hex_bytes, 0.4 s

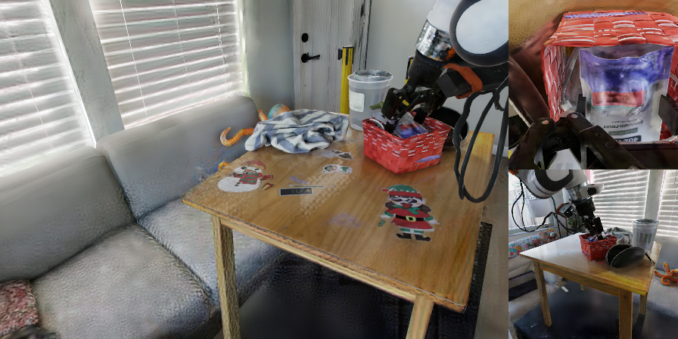R 301 267 656, -12 94 33, -94 0 -35, 70. Camera 348, -3 47 88, 100 7 0

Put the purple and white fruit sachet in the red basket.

7FD8017FA8007F37FF976
